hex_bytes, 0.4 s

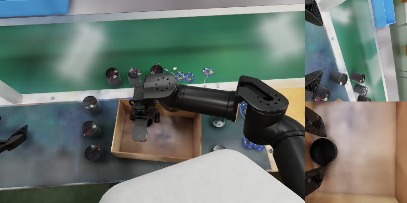R -30 846 254, 0 100 0, -100 0 9, 66. L -448 643 194, 21 60 77, 96 2 -28, 92. Camera 861, 0 93 38, 100 0 0

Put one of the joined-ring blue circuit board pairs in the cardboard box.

8168017238008008004EC800800800800800800000
